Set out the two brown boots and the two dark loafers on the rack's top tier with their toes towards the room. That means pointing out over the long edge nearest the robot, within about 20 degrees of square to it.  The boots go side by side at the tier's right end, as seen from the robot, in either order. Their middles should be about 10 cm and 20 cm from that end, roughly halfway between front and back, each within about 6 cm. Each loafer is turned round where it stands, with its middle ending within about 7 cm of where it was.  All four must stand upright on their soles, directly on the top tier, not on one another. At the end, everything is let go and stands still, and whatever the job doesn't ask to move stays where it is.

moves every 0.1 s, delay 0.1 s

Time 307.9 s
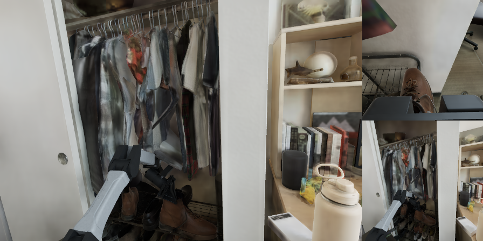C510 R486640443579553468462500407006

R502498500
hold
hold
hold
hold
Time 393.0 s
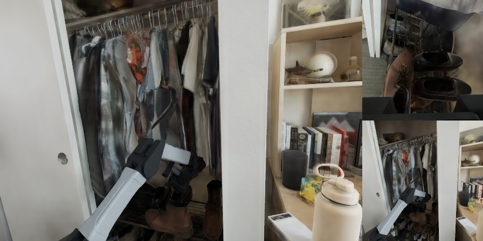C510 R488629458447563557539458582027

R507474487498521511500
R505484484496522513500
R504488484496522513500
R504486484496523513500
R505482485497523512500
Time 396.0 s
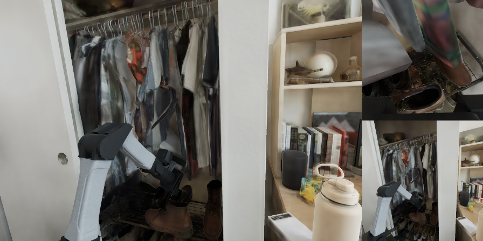C510 R483627441543571556568515428027

R505483509507531504500
R507482513508531503500
R506486514508531503500
R505491513507531503500
R504497513506531504500
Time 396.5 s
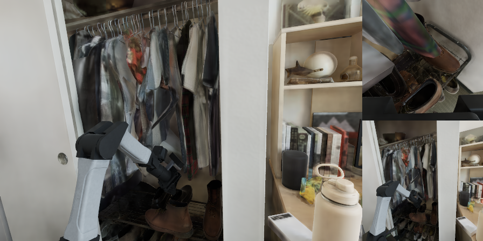C510 R482624442555573539539519410027

R504500513506531504500
R505499515508531503500
R505498517508531502500
R505498519508531502500
R506499521509530501500
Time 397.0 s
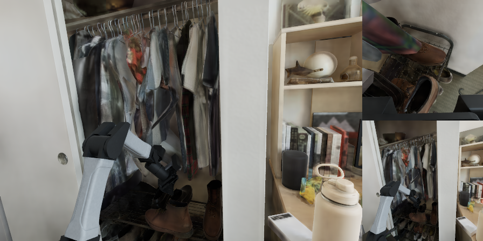C510 R481626443561578517504518402027

R507500522509529501500
R508506522509528500500
R509511522509525500500
R507511518508519499500
R506512514507512499500
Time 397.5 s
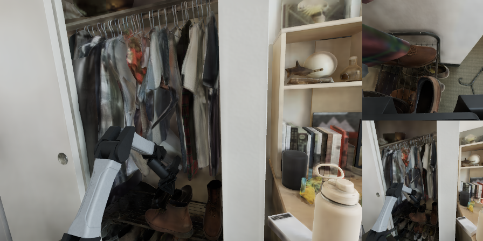C510 R482630448561579500474520406027

R506510512506507498500
R505509511505504498500
R505509511504503499500
R504510508503502499500
R504511508502502499500
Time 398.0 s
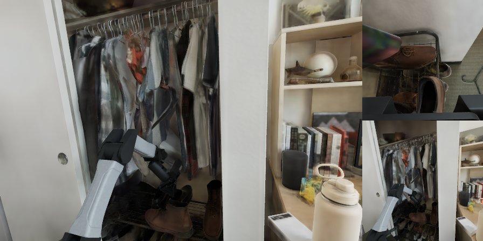C510 R483633449562579500470523407027

R504510508502502499500
R504509507
R504505508503502499500
R505501509504502499500
R505500509504502499500
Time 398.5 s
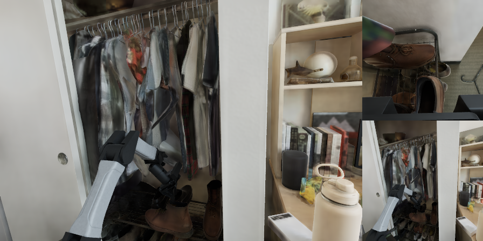C510 R483636449562579499470522407027

R504501508503502499500
R504501508503502499500
R504501506502501499500
R503500503
R502500502
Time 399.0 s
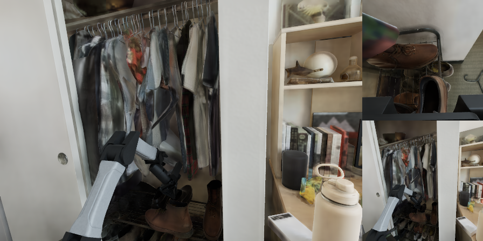C510 R484636451562578500469525408027

R502499501
hold
hold
hold
R503515502
R506527504500501500500
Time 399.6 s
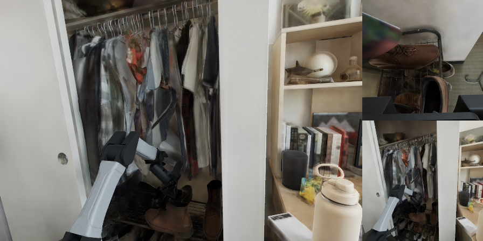C510 R484637452563578501469526409027

R505529502
R505529499
R507521502
R508513503
R507511501
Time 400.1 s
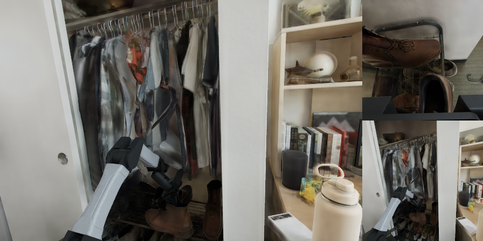C510 R486648454563578500469525409027

R506511501
R506511502
R505509499
R504508499500499500488
R504509498499499501488
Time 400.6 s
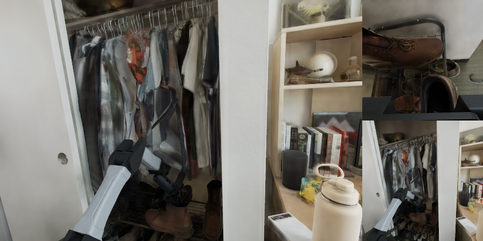C510 R487651456563577501468528409019

R503511496
R503513496497499501500
R503511498
R502508498
R501507496
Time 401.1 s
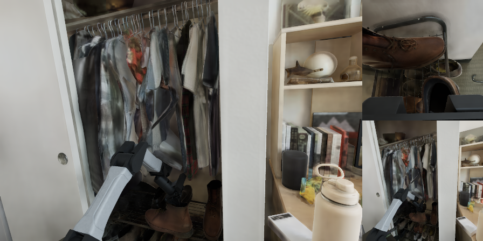C510 R488654456564577501468528409016

R501507495
R500507495
R501507495
R501507495
R500506495
R499506495
R498505496
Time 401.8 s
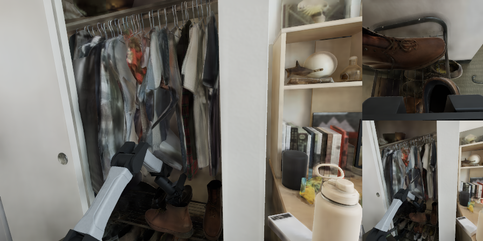C510 R489654456564577501469527409016

R498505497
R498504497
R498504497
R498504497
R498504497
R498504497
R498504497
R498504497
R498504497
R498504497
R498504497
R498504497
R498503497499500501485
R498503497499500501485
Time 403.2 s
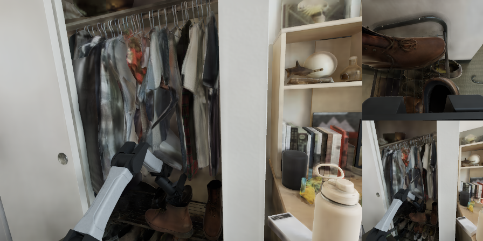C510 R489654456563577501469527409012

R499502497499500501493
R499502497499500501493
R499502497499500501493
R499501497
R499502497
R499502497
R499502497
R499502497
R499502497
R499502497
R499502497
R499502497
R499502497
R499502497
R499502497
R499502497
R499494498
R499486499500500500493
R500476503501498500493
R501466505501495499493
R501461511501488498493
R501457517501480497493
R502456520501474496493
R502456521501470495493
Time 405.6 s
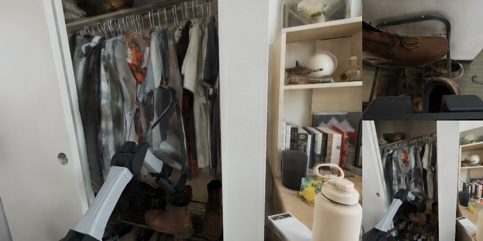C510 R489654457562578507478526406008

R501457522500468494493
R501458521499467493494
R502460519499467492494
R503462516498467491494
R504463513498467490493
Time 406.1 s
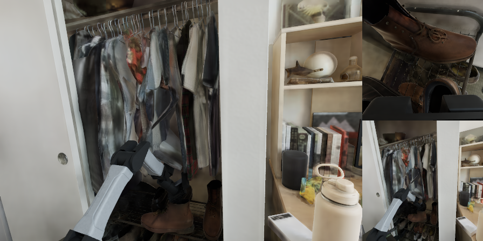C510 R489654463556577529510529405008

R507465512498468490493
R510466510498468489493
R513467509498469489493
R519467509499471488493
R526467509500473487493
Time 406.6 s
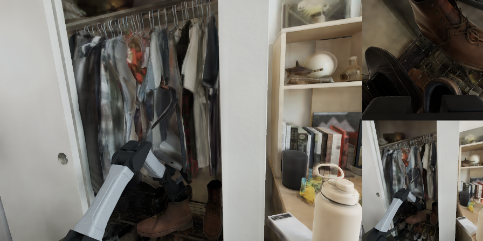C510 R486654466541577549545529416008

R529467513501473487494
R530466519503473487495
R532466526505473487494
R537465528506474487494
R540465532507475487494
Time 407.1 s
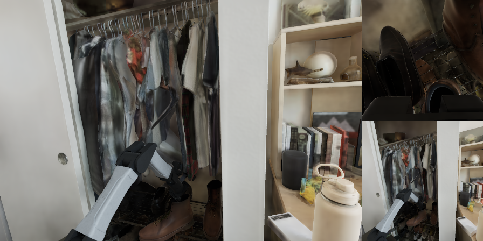C510 R487654468520579558572528437007

R541465534509476487494
R541465535510477487495
R540464533510479487495
R534465531511485486495
R532465529511487486495
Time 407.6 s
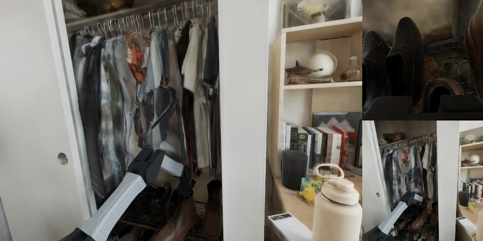C510 R494655471500578563587531461006

R529464527510489487495
R530464527510489487495
R528464526510492487495
R528464525511491486495
R529464523511490486495
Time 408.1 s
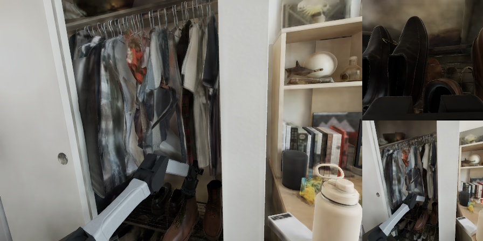C510 R497655473492577563590533472006

R531464521511489486495
R529464521511491485495
R526464520511494485495
R524465519510496485494
R523465519510497486494
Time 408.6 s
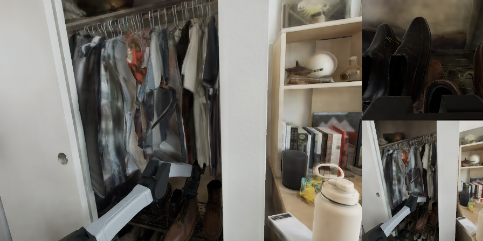C510 R499655473486576564592534480007

R523465519510497486494
R523465519509498486494
R522465518509499487494
R518467515507500490494
R510471509505501495494
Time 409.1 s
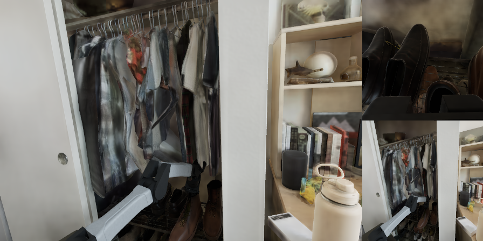C510 R503653476491574567595526485007

R505475506504501498494
R502480504
R501481504
R501482504
R501482504
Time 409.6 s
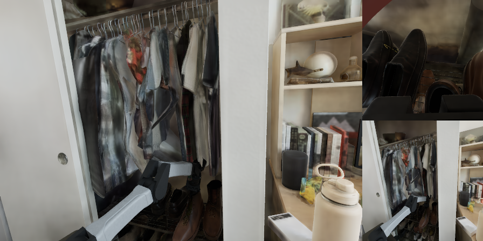C510 R504651477493573568596523485007

R501484503
R500489502
R498498500
R497505498
R496508497
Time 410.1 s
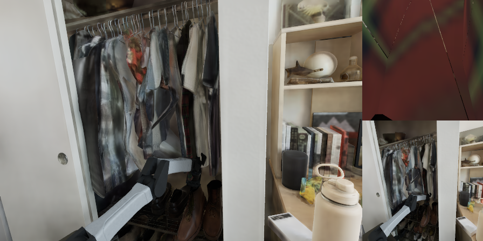C510 R506645479495570571596522485006

R496508498
R496508498
R497508498
R497508498
R497507498
R497507498
R497507498
R499507503502499501495
R501508507504499501495
R502508509506499501495
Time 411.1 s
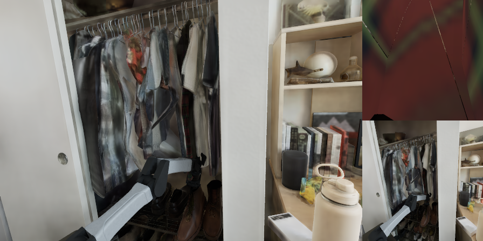C510 R506644479494570571596523485006

R502510511508498500495
R501515508507498501495
R498521503504497502495
R498522502504498502495
R498522502503498502495
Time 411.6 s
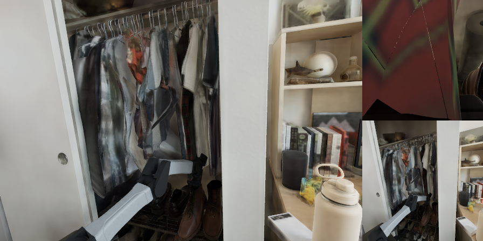C510 R507644483494563578596523488006

R496521500
R496520499
R496520499
R496520499
R497520499
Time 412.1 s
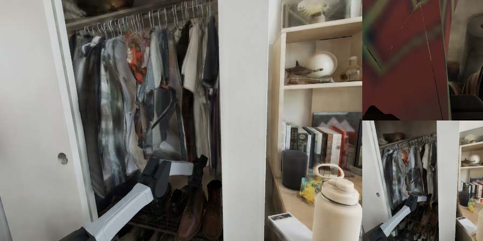C510 R508644483494561579596524489006

R497519498
R496518498
R495517498
R495516497
R495515496498499502495
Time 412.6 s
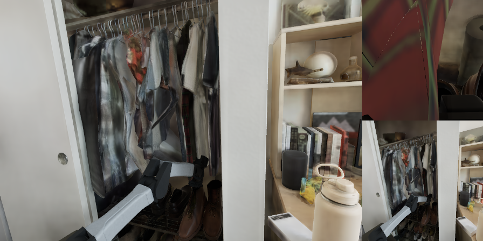C510 R509645484494559580597523490006

R495515495497500502495
R495514495497500502495
R495514495497500502495
R495514495497500502495
R495514495497500502495
R495513495497500503495
R495513495497500503495
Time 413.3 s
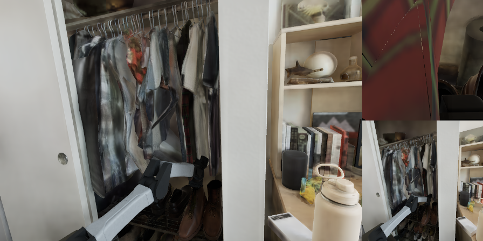C510 R509645484494559581597522491007

R495512495497500503495
R495512495497500503495
R495512495497500503495
R495513495497500503495
R495512495497500503495
R495512495497500503495
R495512495497500503495
R495512495497500503495
R496507498498501501518
R497502501499501500518
R497495501500501500515
R502484502
R509465504503502497500
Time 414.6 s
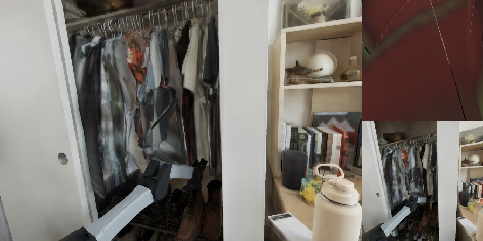C510 R505649485491559580597524493022

R516448507505503494500
R520440504505503493500
R522431501505503493500
R522432502506503493500
R525433504507503492500
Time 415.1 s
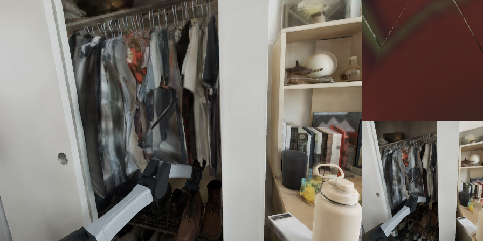C510 R503649484488561578596527493022

R527427501507503491500
R527427501507503491500
R528429503508503490500
R528431506509503489500
R526432507509503489500
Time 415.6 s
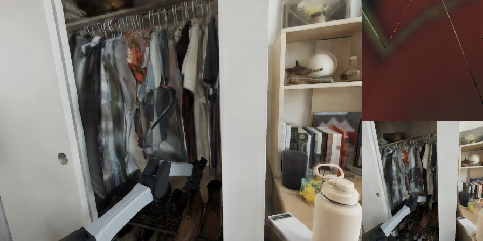C510 R503647482487562577596529493022

R526432507509503489500
R525432507509503490500
R525427502508502490500
R517435502506501492505
R508451501504499494505
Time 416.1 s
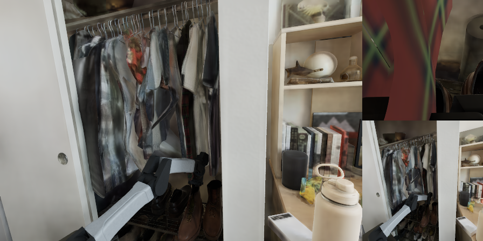C510 R510635480492560580597524491024

R503469500502499496500
R502477499502499497500
R503476501502499497500
R503476502503499497500
R503474505504499497500
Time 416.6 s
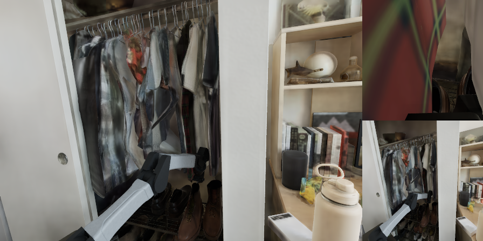C510 R510634478492562578596525491027

R503472508505499496500
R502472509505499496500
R502472509505499496500
R502473508505499496500
R501475508505499497500
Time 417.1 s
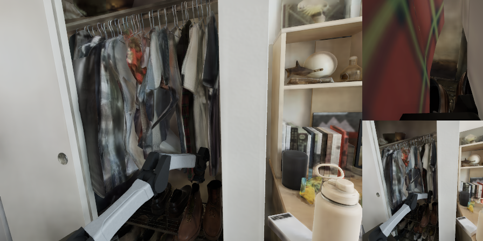C510 R511632478492562578597524491027

R500481507504499498500
R500492504
R499503501
R498508499
R498508499
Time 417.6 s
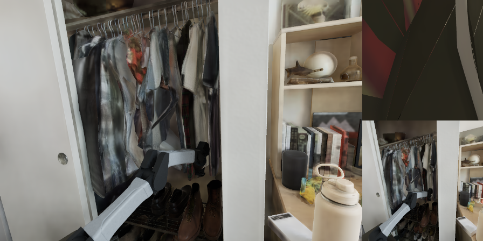C510 R512625480493558581597521493027

R498509498
R498509498
R498509498
R498509498
R498509498
R498508498
R501488496501501497500
R504468494504501493500
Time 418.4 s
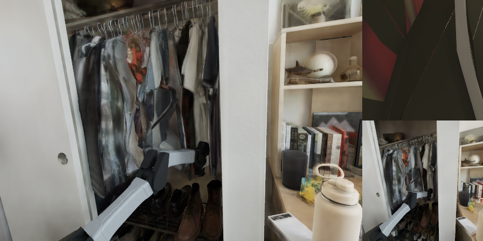C510 R512626480493558581597521493027

R503460487505501492505
R505450484507502489505
R504464478505502490506
R504486471501504493500
R503511464498505495505
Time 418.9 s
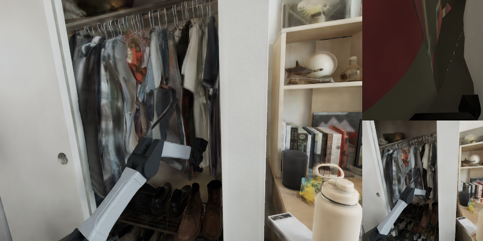C510 R509616475497553585599514494032

R502526461496506497500
R502528461497506497505
R503522463499507496500
R504516464500507495505
R505514465500508495500
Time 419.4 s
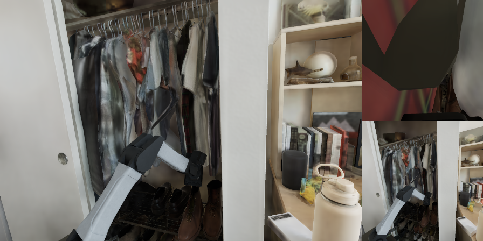C510 R507629460503554584599513489038

R506509474500507496500
R505512474500507496500
R503515473500508496500
R502517470500508496500
R500520468499509497500
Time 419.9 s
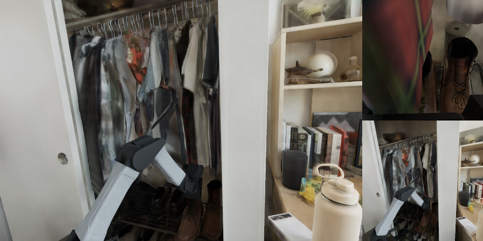C510 R505639448511553584598508482040

R498520467499510496500
R499515473499510497500
R497515473499510497500
R497516473500511496500
R498515474499510498500
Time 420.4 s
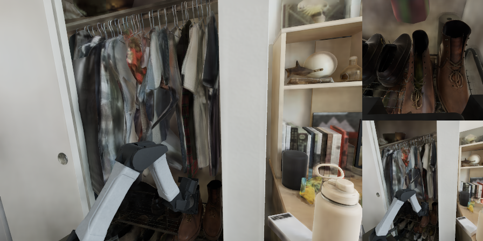C510 R501647437521550584597503474040

R495521471497510499500
R494524470497511498500
R496523476497509500500
R492530474495509502500
R491532473496509501500
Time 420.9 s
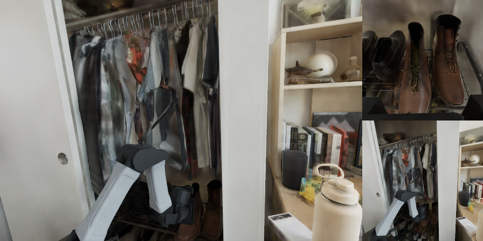C510 R498652429530548582594499467040

R487536470496510501500
R485540469494510502500
R484542472494510502500
R486541476495509501500
R487544484496508501500
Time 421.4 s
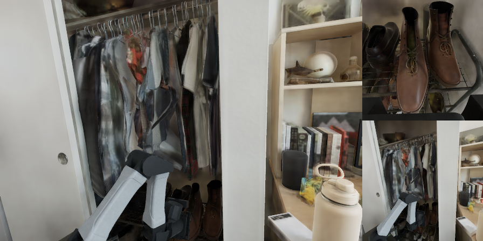C510 R493662420538548579591496458040

R488546489496506502500
R494546497497505502500
R502543506500504500500
R508536516503503498500
R507533519503502498500
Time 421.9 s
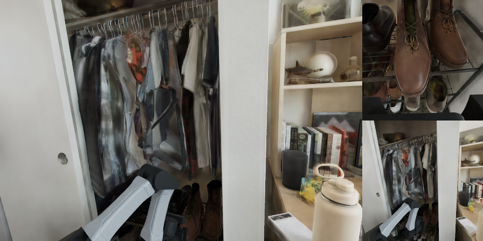C510 R491679419541549577589496455040

R509521525504501497500
R511509530506501496500
R511495532507501496500
R510489530506501497500
R506489528503500499500
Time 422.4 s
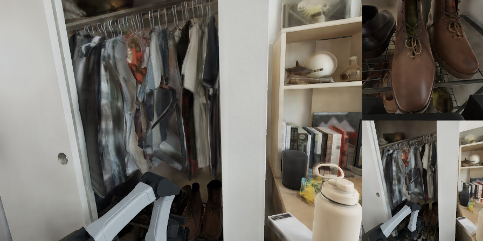C510 R493682427542543580590495456040

R505487531
R505487530503499499500
R505487531504499498500
R506487531504499498500
R506487533505498497500
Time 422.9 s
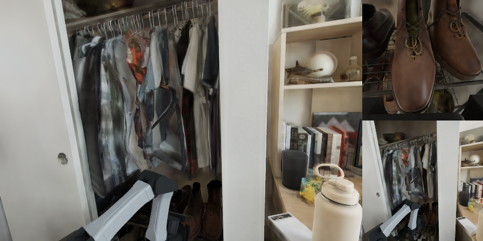C510 R493682429542546578589495455040

R506487534505498497500
R506488533505498497500
R506487536505498497500
R506487536506498497500
R506486536506498497500
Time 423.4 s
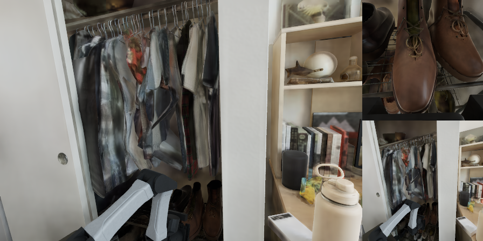C510 R493682430542547577589495455040

R506486536507497497500
R506486536507497496500
R506487536507497496500
R506487535507497496500
R506487535507497496500
R506487535507497496500
R506487535507497496500
R506487536507497496500
R506487535507497496500
R506487535507497496500
R506487535507497496500
R500500500500500500500
hold
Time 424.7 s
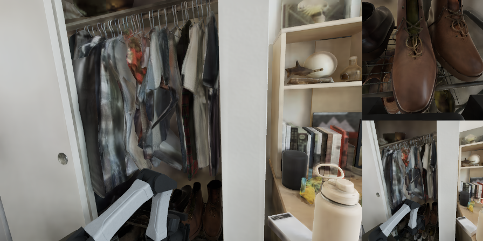C510 R493682430542548577589496455040

R499500496
R499501496
R499501498
hold
R501499501
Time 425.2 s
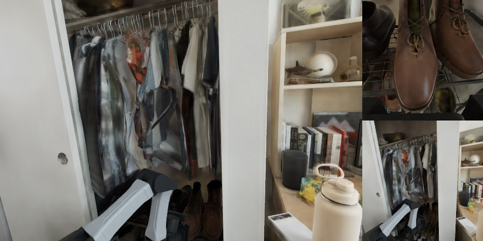C510 R492682430541548578589496455040

hold
R505485503503500498500
R509470504504500496500
R510456502505500496500
R513446503506500494500
R509449501505500495500
R504457499502500497500
